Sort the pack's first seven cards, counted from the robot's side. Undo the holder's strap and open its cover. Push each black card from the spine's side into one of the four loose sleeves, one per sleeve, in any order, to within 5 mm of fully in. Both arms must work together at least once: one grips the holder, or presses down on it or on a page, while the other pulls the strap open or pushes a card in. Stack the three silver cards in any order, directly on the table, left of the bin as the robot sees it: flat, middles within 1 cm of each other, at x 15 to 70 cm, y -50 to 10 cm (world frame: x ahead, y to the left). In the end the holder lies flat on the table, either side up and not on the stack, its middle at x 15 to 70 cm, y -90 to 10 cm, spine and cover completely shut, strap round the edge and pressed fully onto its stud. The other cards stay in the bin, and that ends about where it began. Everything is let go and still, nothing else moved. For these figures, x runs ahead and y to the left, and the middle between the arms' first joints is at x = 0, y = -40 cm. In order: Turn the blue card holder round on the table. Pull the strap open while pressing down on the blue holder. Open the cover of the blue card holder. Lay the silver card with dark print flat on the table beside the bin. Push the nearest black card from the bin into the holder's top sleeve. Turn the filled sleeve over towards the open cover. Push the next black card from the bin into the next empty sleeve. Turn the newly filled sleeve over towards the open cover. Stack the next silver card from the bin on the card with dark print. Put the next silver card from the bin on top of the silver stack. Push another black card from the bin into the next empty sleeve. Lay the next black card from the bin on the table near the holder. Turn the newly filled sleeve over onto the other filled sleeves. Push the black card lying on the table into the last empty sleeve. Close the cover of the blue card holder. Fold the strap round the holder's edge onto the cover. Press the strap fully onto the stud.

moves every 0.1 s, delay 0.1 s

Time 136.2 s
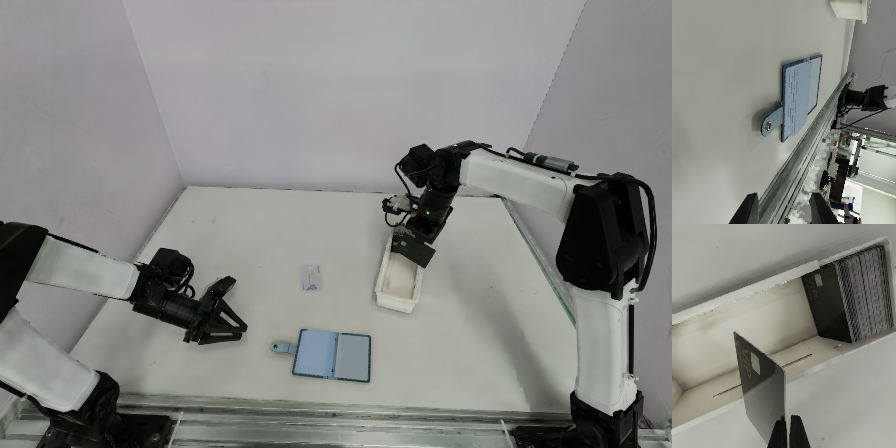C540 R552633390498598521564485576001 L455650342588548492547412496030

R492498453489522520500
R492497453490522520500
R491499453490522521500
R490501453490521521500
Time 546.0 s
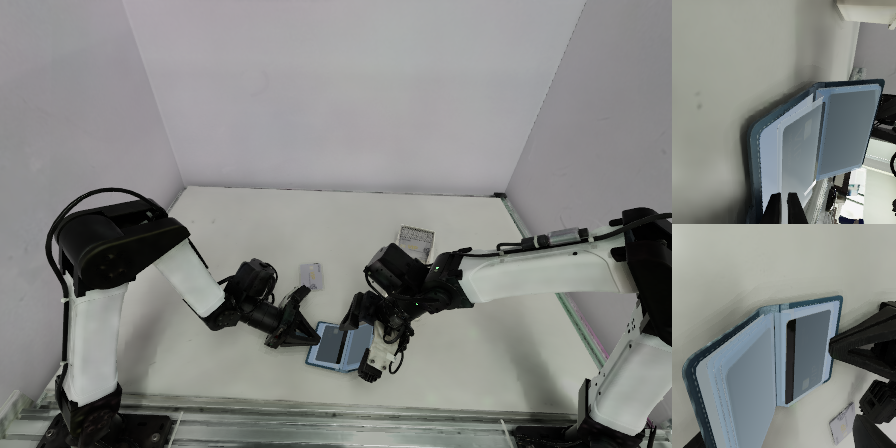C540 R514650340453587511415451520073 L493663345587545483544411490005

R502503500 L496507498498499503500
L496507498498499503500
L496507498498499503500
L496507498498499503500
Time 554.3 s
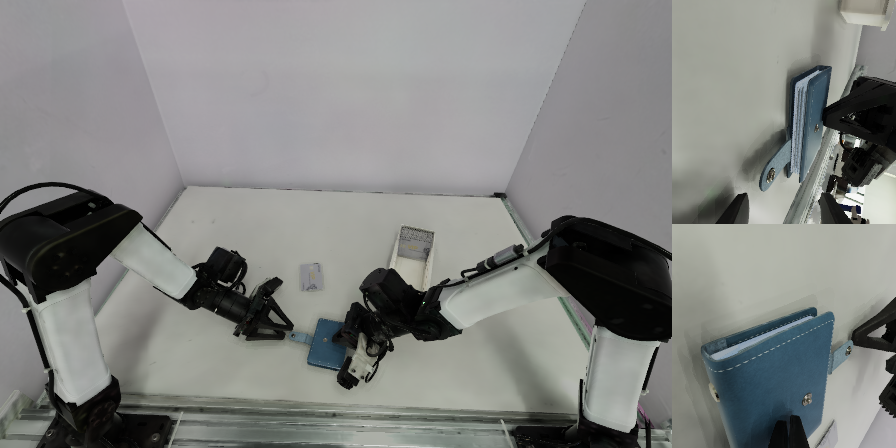C540 R502660344433572517430431518000 L477659348586548483547412491041

R508507494498499496500
R508507495498499496500
R508507495498499496500
R508507495498499496500
R508507495498499496500 L505500499
R508507495498499496500 L509500498
R508506495498499497500 L512500498
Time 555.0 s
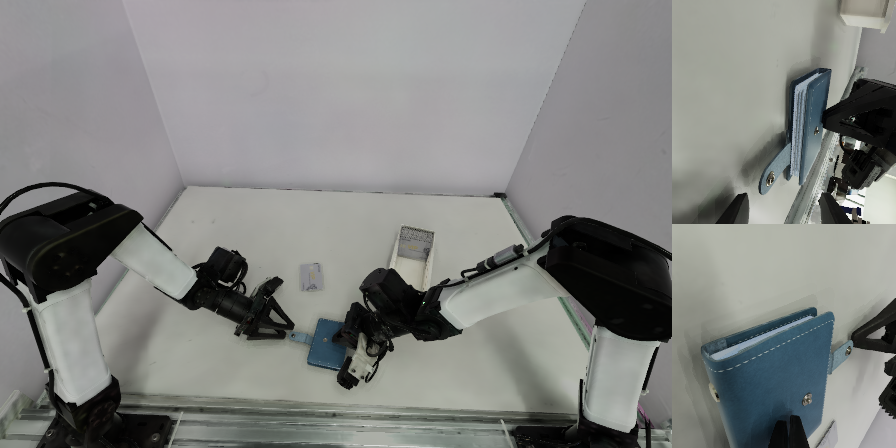C540 R502660344433572517430431518000 L478659348586548482547412491041

R508507495498499496500 L513500499
R508507494498499496500 L512498501
R508507495498499496500 L511497502
R508506495498499497500 L509492503
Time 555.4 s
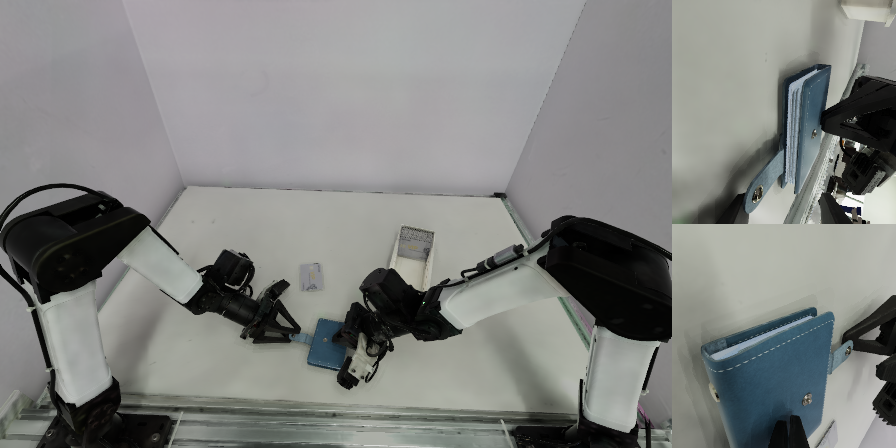C540 R502660344433572517430431518000 L481659346586548482548413491041

R508507494498499496500 L507488504
R508507494498499496500 L506483504
R508506495498499496500 L507477505
R508507495498499496500 L509474505
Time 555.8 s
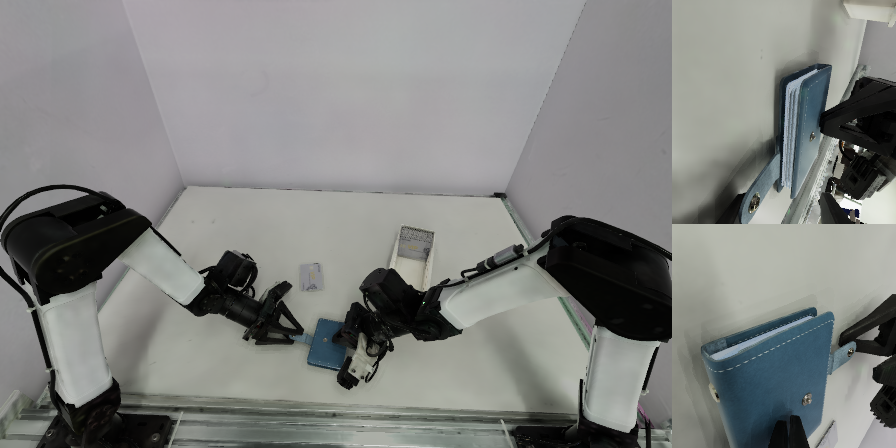C540 R502660344433572518430431518000 L482658346585549482549413493041

R508507495498499496500 L512473505
R508507494498499496500 L516477503
R508507494498499496500 L519481502
R508507495498499496500 L523484501
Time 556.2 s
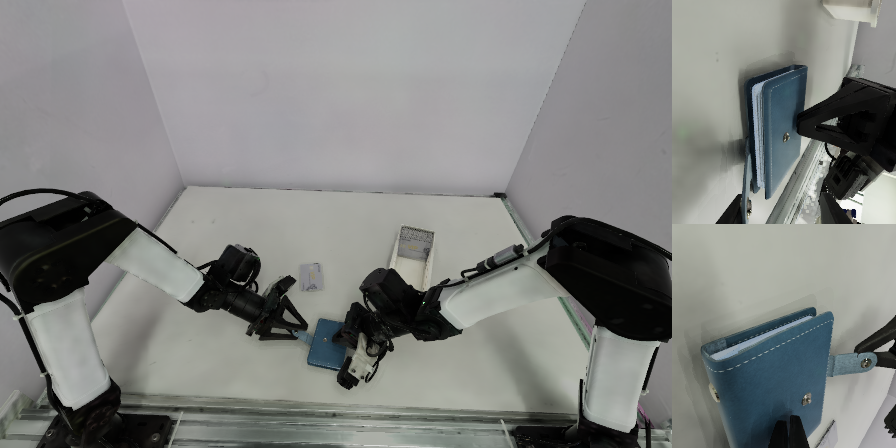C540 R502660344433572518430431518000 L486654345585549482548413492041

R508507495498499496500 L527485502
R507506495498499497500 L522486505502499498500
R506505495499499497500 L522488506503499497500
R506505496499499497500 L520491507503498497500
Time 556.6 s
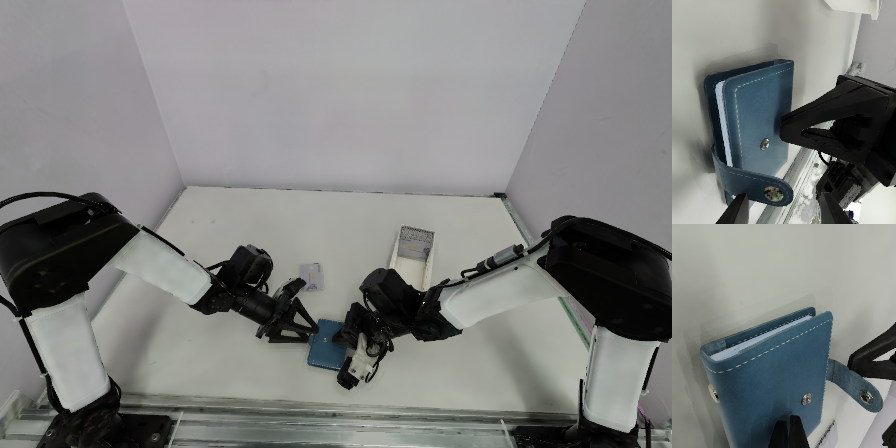C540 R502660344433573517430431518000 L492653343585549481549413492041

R506505496499499497500 L518494507502498498500
R506505496499499497500 L518495507503498498500
R506505496 L518496507503499498500
R506505496 L518496506504499497500
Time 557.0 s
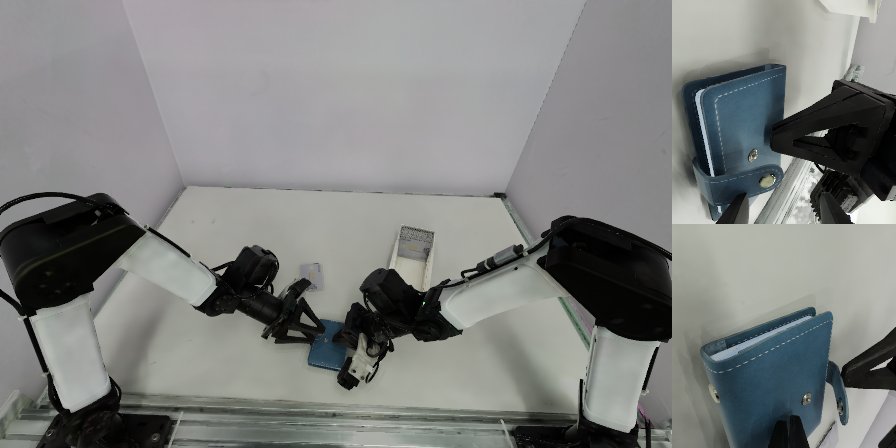C540 R502660344433573517430431518000 L494653343585550481550413494041

R506505496 L517496506504500497500
R506505496499499497500 L513497507503499497500
R506505496499499497500 L512497509503499497500
R506505496499500497500 L510497509503499497500
